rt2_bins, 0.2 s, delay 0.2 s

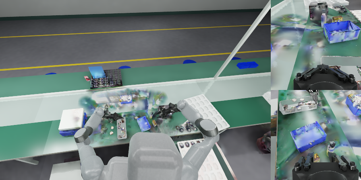R 575 -206 150, 2 61 -79, 100 -3 0, 41. L 578 162 43, 16 -82 -56, -98 -17 -2, 3. Camera -41 21 1332, 63 1 -78, 5 -100 2

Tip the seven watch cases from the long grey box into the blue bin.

0 128 128 128 128 128 128 134 136 112 163 133 90 132 255
